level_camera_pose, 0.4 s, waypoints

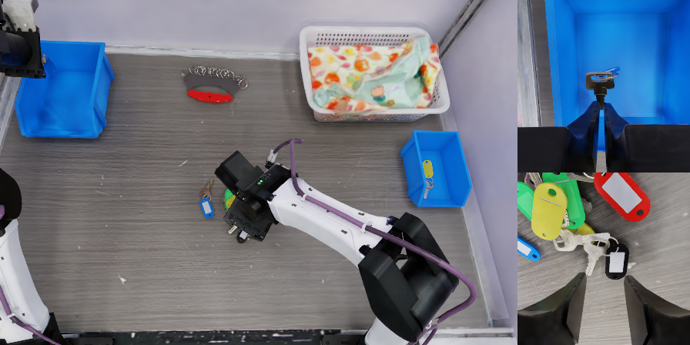R 25 815 240, -5 98 21, 88 14 -45, 38. L -427 707 548, -4 80 60, 100 4 2, 7. Camera 849, 7 91 41, 100 -7 0
R506704310495598521588514455038 L393677387496580560600504502007

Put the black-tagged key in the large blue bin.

R509711307499599514588507454039 L394701388499588547600500502000
